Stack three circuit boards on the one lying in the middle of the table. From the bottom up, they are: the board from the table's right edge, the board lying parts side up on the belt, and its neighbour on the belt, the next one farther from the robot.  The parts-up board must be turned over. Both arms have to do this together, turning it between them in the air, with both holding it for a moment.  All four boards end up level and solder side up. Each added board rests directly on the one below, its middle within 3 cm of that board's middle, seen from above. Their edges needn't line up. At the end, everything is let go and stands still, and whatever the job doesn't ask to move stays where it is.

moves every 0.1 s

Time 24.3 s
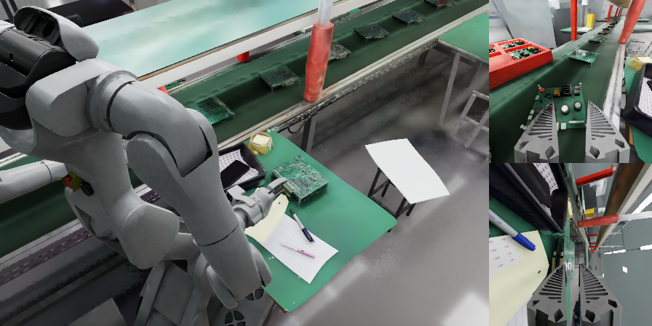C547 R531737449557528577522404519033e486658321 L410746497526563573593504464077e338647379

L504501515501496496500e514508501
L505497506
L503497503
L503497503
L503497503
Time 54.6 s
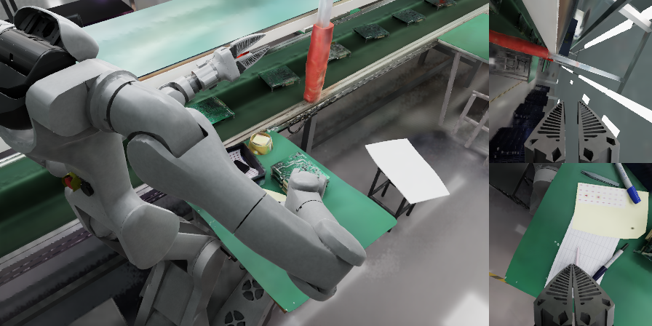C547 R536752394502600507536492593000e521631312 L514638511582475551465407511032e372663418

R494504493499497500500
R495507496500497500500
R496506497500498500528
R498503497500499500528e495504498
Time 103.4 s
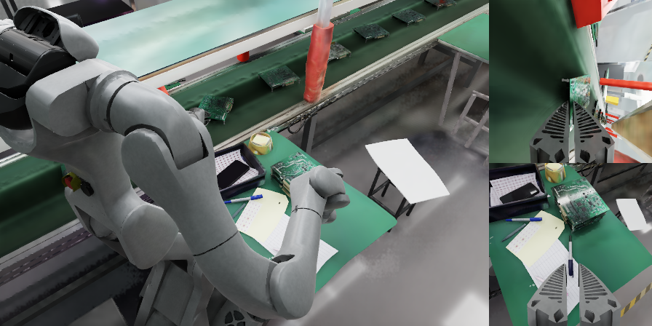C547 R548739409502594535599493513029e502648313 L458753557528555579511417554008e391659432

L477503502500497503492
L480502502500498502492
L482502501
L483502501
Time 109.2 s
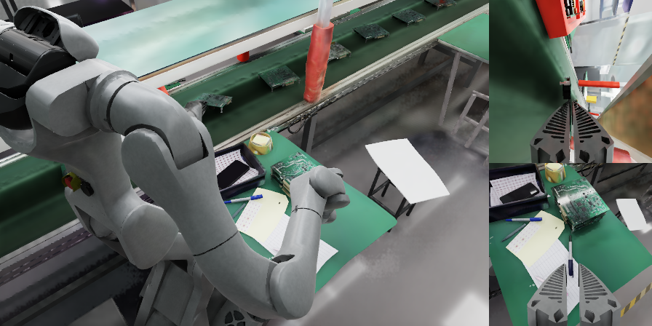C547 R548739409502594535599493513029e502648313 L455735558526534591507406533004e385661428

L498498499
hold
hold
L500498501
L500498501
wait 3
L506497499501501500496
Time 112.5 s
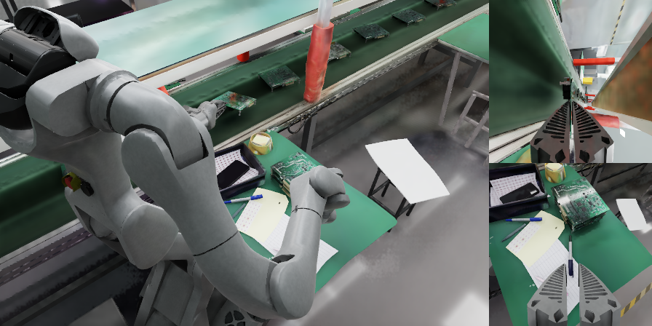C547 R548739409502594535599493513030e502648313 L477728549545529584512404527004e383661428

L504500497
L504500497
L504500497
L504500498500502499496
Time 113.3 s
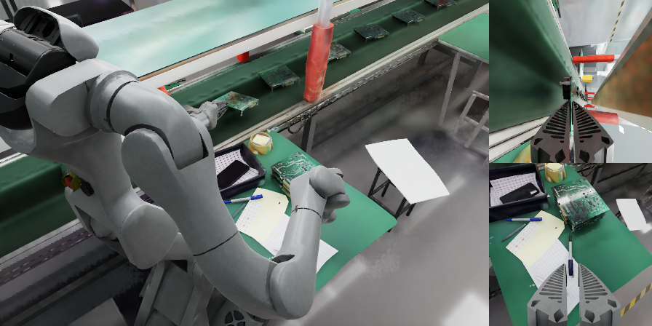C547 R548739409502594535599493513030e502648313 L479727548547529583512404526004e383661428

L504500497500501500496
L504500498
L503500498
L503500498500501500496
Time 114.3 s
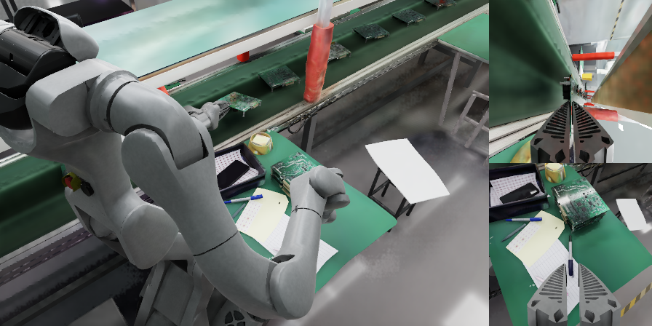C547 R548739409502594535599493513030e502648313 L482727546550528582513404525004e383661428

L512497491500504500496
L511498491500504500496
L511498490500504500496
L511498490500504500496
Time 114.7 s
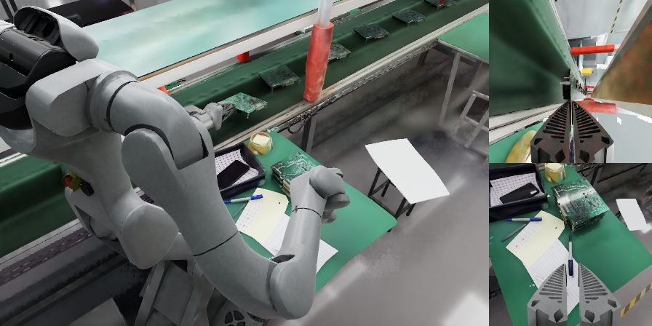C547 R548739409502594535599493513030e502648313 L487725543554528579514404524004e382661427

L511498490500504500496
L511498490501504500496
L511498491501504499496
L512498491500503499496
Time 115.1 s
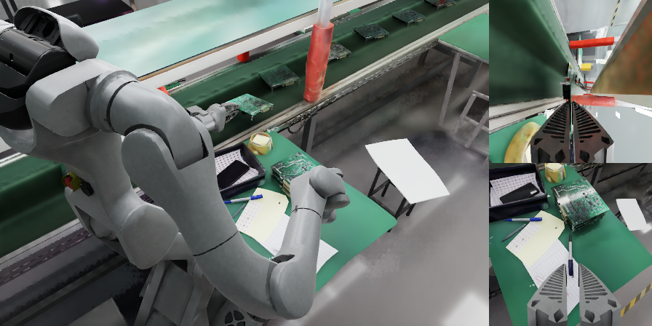C547 R548739409502594535599493513030e502648313 L492724539558527577515404523004e382661427

L511499490500503500496
L512498489500504500496
L511498488500504500496
L510499489500504500496
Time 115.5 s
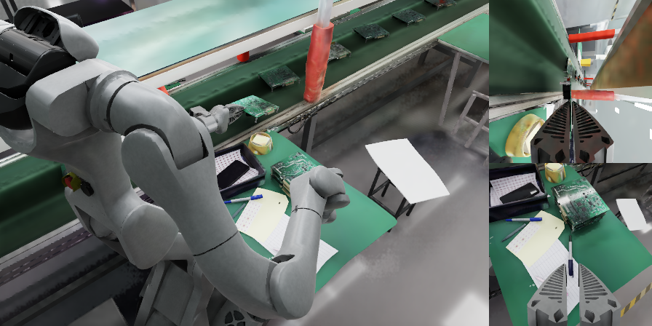C547 R548739409502594535599493513030e502648313 L496723535562527574516404522004e382661427

L510499488500504500496
L506500492
L506500492500502500496
L509499490500503500496
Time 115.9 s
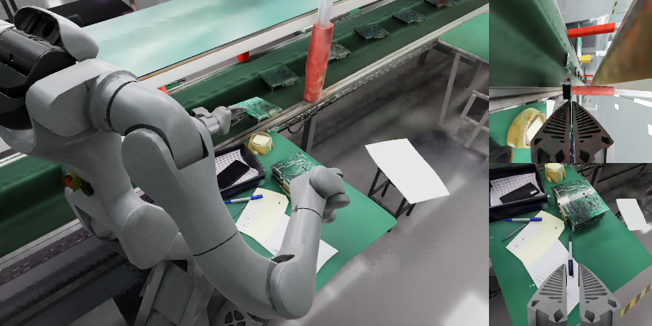C547 R548739409502594535599493513030e502648313 L500723531565527571516404521004e381661427

L511498488500504499496
L510499489501504499496
L510499489501504500496
L507499493
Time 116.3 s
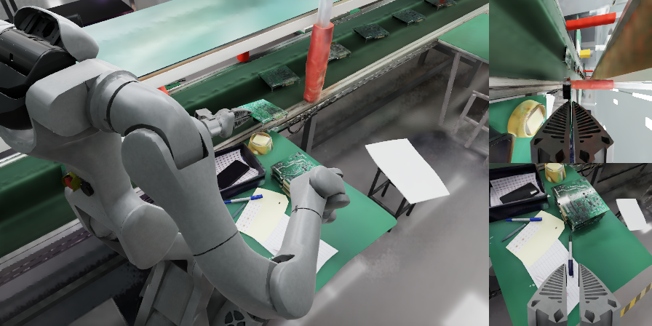C547 R548739409502594535599493513030e502648313 L504722527569526568517403519004e381661426

L506498493500502500496
L507499489500503500496
L509500486500504500496
L509500487500504500496
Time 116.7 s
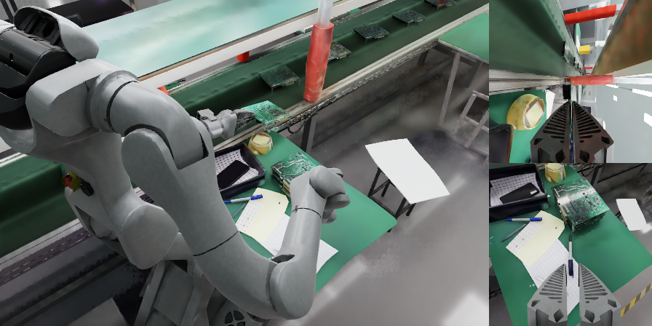C547 R548739409502594535599493513030e502648313 L507721523572525565518403518004e381661426

L509500488500504500496
L506500491
L506500490500503500496
L507499488500503500496
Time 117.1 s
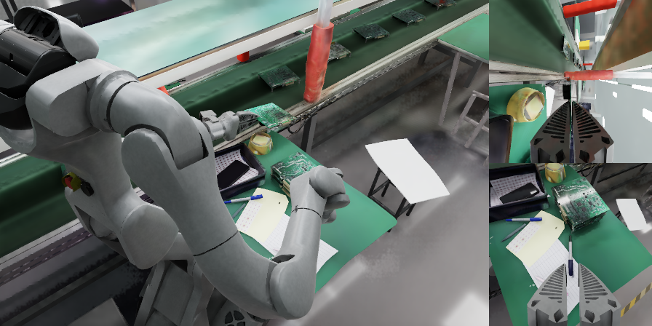C547 R548739409502594535599493513030e502648313 L510721520574525562518403517004e380661426

L508499487500504500496
L509500487500504500496
L509500487500504500496
L506500490
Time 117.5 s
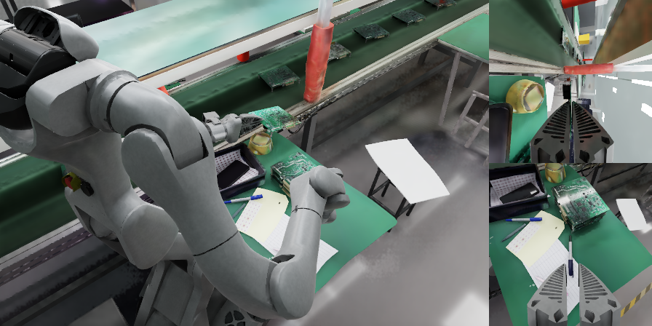C547 R548739409502594535599493513030e502648313 L514720514577525558519403516004e380662426

L505500490500502500496
L506500488500503500496
L507500486500504500496
L507500486500504500496
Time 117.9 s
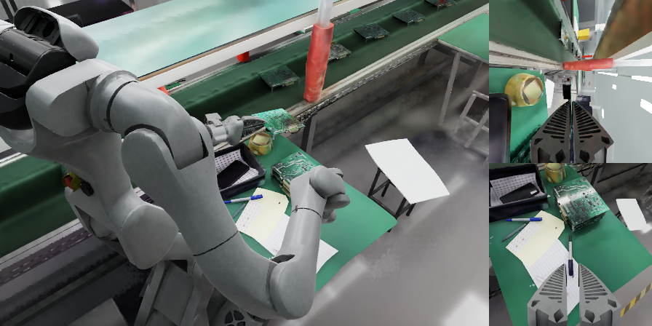C547 R548739409502594535599493513030e502648313 L516720510580525555520403515004e380662426

L507500486499504500496
L506500488
L506500488500503500496
L506500487500503500496
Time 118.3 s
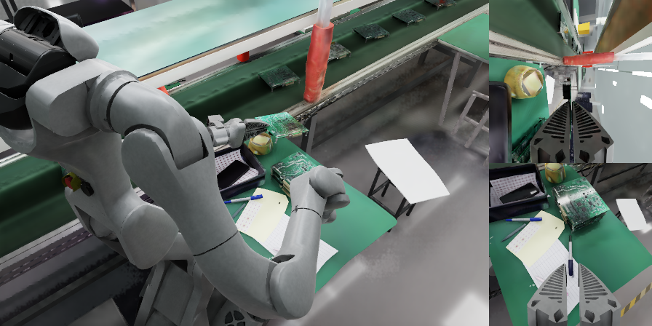C547 R548739409502594535599493513030e502648313 L519720505582525551520403514004e379662425

L507500486500504500496
L507500486500504500496
L507500486500503500496e501501495
L505499489500503500496e501501495
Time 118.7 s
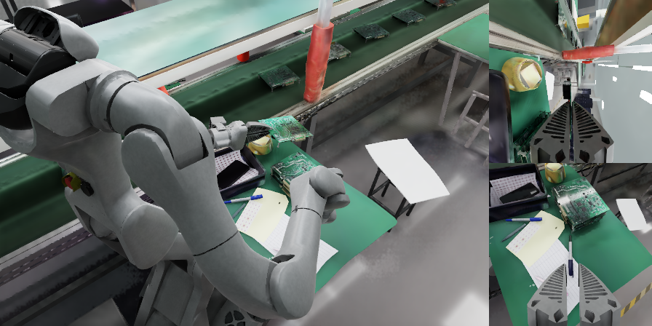C547 R548739409502594535599493513030e502648313 L521719501584525548521403513004e379662425

L506500487499503499496
L505500487499503500496
L506500485500503500496
L506499484500503500496
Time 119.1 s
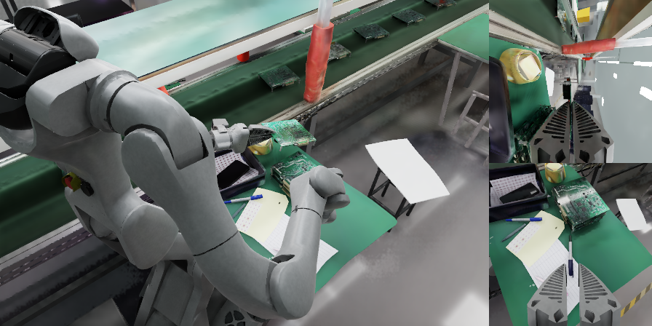C547 R548739409502594535599493513030e502648313 L524719495586525544522403512004e379662424

L505500485500504500496
L504500487500504500496
L504500487500503500496
L505499486500503500496
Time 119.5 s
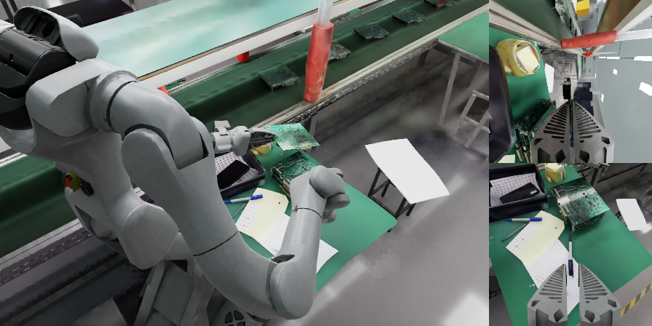C547 R548739409502594535599493513030e502648313 L526719490588525540522403511004e378662423

L505500484499503500496
L505501485499504500496
L505501485500504500496
L505500487
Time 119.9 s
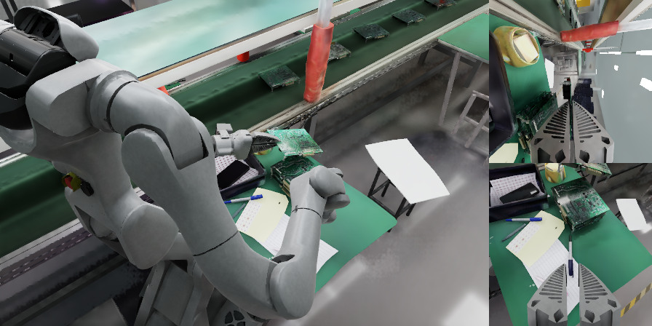C547 R548739409502594535599493513030e502648313 L528719484590525535523403510004e378662423

L505499487500503500496
L504499486499503499496
L503500485499503500496
L503500485500503500496
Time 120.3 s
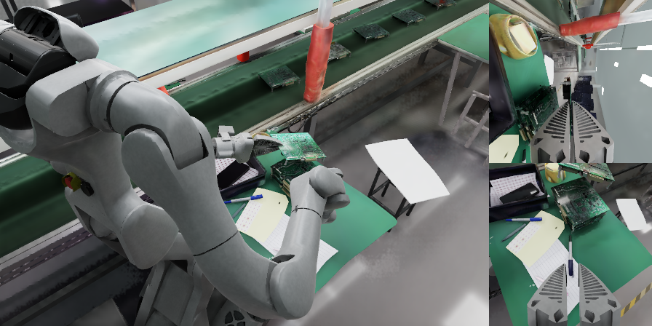C547 R548739409502594535599493513030e502648313 L530718478591525532523403509004e378662422

L503500486500503500496
L502500488500503500496
L502499490
L502500491499502500496
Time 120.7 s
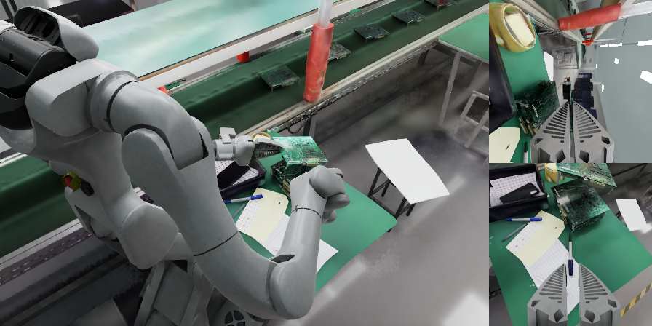C547 R548739409502594535599493513030e502648313 L531718474592525529524403508004e377662422

L502501491499502500496
L502500491500502499496
L502500492
L501500493499502500496
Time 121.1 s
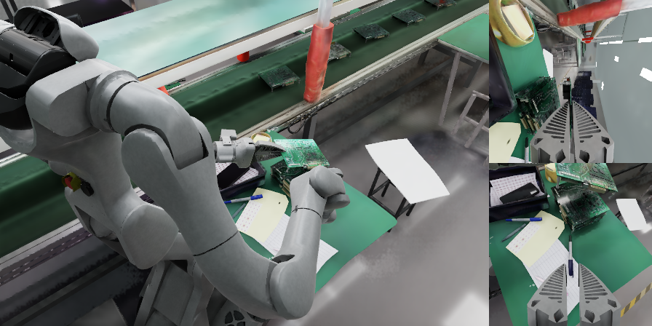C547 R548739409502594535599493513030e502648313 L532718471593525526524403508004e377662422

L501500494
L501500495
L501500495500501500496
L501500495
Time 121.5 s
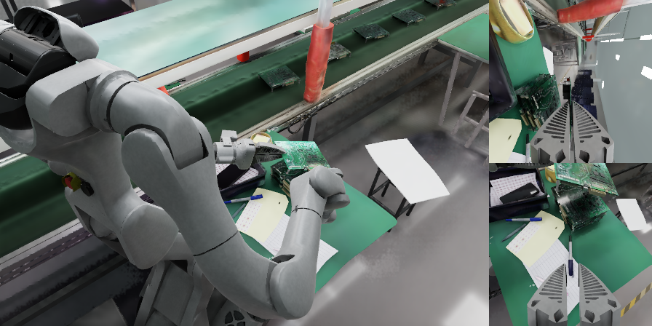C547 R548739409502594535599493513030e502648313 L532718469594525525524403507004e377662422

L501500496
L501500496
L500500496499501500496
L501500497
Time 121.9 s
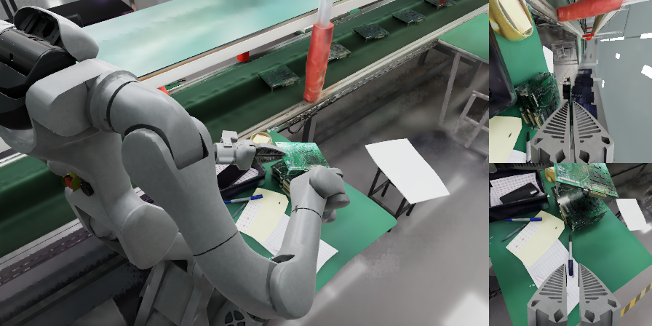C547 R548739409502594535599493513030e502648313 L533718468594526524525403507004e377662422

L501500497
L501500498
L501499497500501499496
L501499497
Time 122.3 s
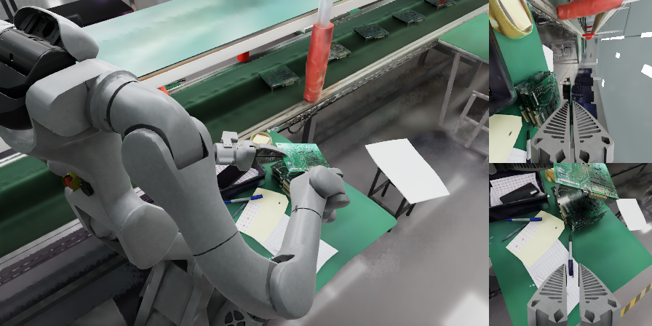C547 R548739409502594535599493513030e502648313 L533718467594525523524403507004e377662422

L501500497
L501499497
L501499497
L501498497500501500496
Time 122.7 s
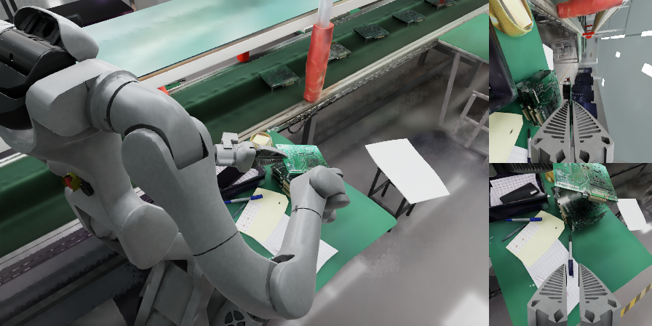C547 R548739409502594535599493513030e502648313 L533719465594525522524403507004e377662422

L501498499
hold
hold
hold
L499504502500499499496
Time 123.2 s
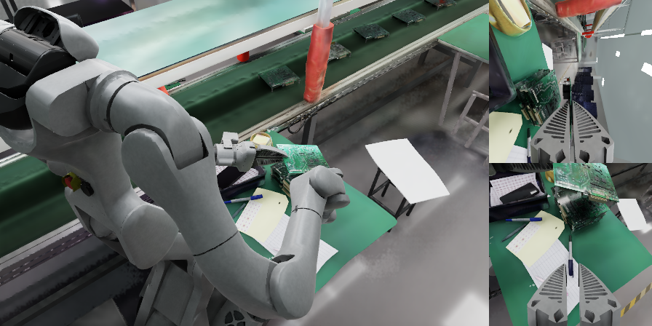C547 R548739409502594535599493513030e502648313 L533718465594525522525403506004e377662422

L497509504500499498496
L496510505500499497496
L496510507501499497496
L498510505
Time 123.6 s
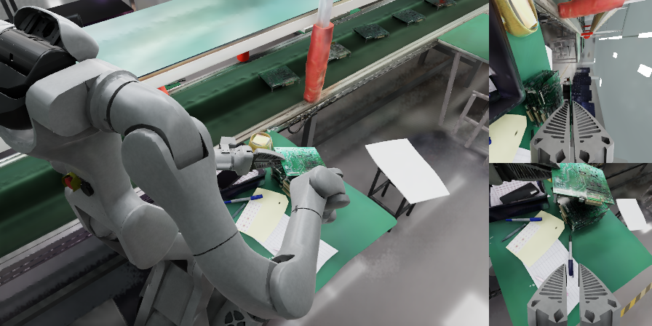C547 R548739409502594535599493513030e502648313 L531723466595522522521403507004e378662424

L500509504
L501503502500499500514
L501499503500499500513
L501499502501499500511
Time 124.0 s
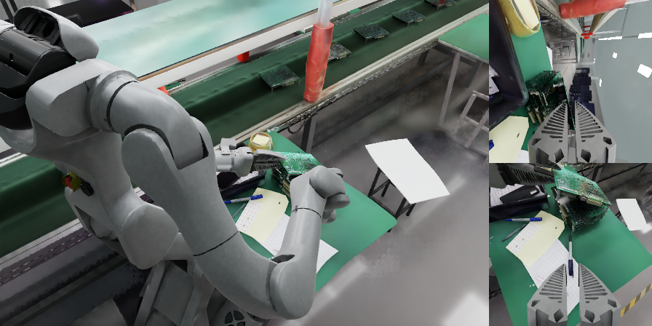C547 R548739409502594535599493513030e502648313 L532725466595522522521402506015e379662425

hold
hold
hold
hold
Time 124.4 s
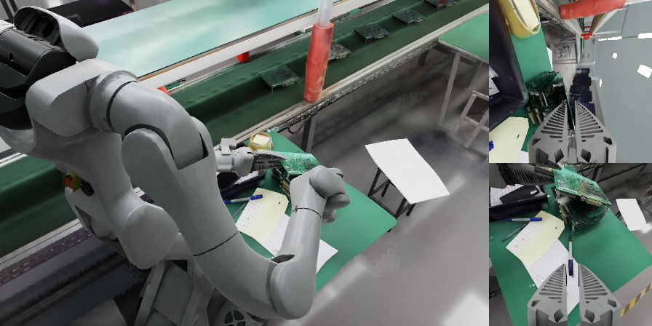C547 R548739409502594535599493513030e502648313 L532725467595522523521402506016e380662424

L498505500
L496510499
L496514499500500500506
L498514501500500500506
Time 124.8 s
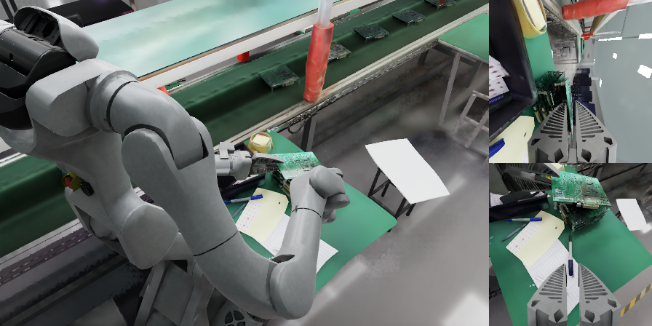C547 R548739409502594535599493513030e502648313 L530729466595522523521403506019e381662425

L500509501
L500508501500500500507
L500510501500500499506
L500508501
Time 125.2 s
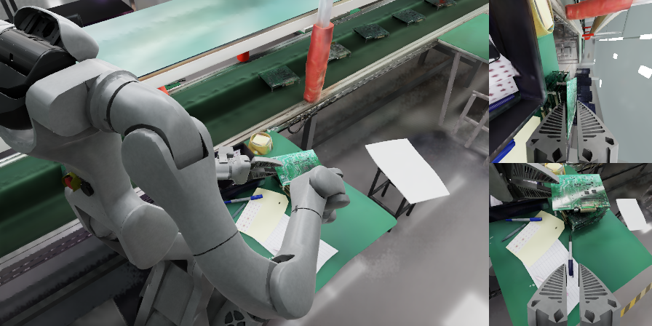C547 R548739409502594535599493513030e502648313 L529734466595522523521402507025e383661427

L495503500
L490500497
L485501496
L485502496
